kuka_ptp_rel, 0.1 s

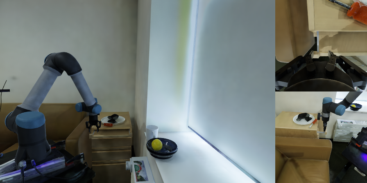R joints -175 -57 120 -153 -90 -39, 496 176 8, 0 0 -100, 69 -72 0, 56. Camera -216 -844 527, 80 59 -13, 60 -80 1

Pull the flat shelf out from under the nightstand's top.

PTP_REL {A1 0.04, A2 0.73, A3 0.10, A4 -0.84, A5 0.00, A6 0.04}
GRIP(55.6)
